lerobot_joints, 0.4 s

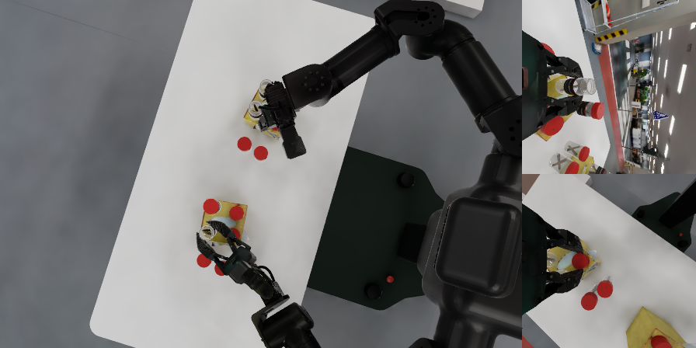R joints -72 -47 86 -97 15 12 79, 468 -196 107, 0 0 -100, 78 63 0, 42. L joints -18 50 -42 -107 50 10 17, 567 153 146, 87 -36 -32, -39 -92 0, 38. Camera 441 39 1372, 2 -6 -100, -95 -31 0
{"right_j1.pos": -72.1, "right_j2.pos": -47.3, "right_j3.pos": 85.5, "right_j4.pos": -97.4, "right_j5.pos": 15.0, "right_j6.pos": 11.8, "right_j7.pos": 79.1, "right_grip.pos": 44, "left_j1.pos": -17.8, "left_j2.pos": 49.6, "left_j3.pos": -41.5, "left_j4.pos": -107.1, "left_j5.pos": 50.0, "left_j6.pos": 10.4, "left_j7.pos": 17.2, "left_grip.pos": 40}

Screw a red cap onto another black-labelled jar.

{"right_j1.pos": -72.0, "right_j2.pos": -51.6, "right_j3.pos": 83.6, "right_j4.pos": -105.5, "right_j5.pos": 14.3, "right_j6.pos": 11.6, "right_j7.pos": 76.0, "right_grip.pos": 38, "left_j1.pos": -18.1, "left_j2.pos": 51.0, "left_j3.pos": -41.2, "left_j4.pos": -110.8, "left_j5.pos": 50.7, "left_j6.pos": 13.2, "left_j7.pos": 19.5, "left_grip.pos": 25}
